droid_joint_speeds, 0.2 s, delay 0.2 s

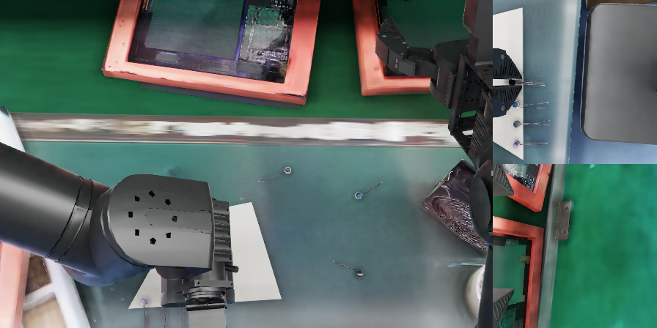R joints -15 -9 -2 -126 -11 79 4, 592 -231 158, 82 12 -56, 14 -99 0, 108. L joints -104 25 -130 -128 -4 17 -57, 250 53 22, 0 0 -100, -8 100 0, 8. Camera 159 -3 869, 31 0 -95, 1 -100 0

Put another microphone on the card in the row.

[0.00, 0.00, 0.00, 0.00, 0.00, 0.00, 0.00, 0.00, 0.00, 0.00, 0.00, 0.02, 0.01, -0.02, 0.00, 0.79]
